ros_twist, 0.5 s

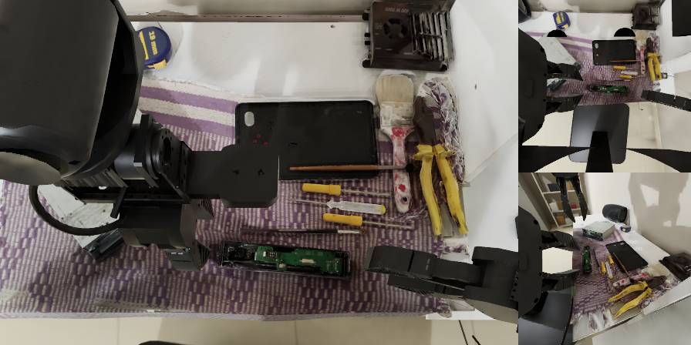R 274 -116 109, 13 69 -71, -13 -70 -70, 49. L 276 105 149, 2 -13 -99, -100 -10 -1, 35. Camera 157 18 797, 29 4 -95, 15 -99 0

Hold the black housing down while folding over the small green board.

finished: true
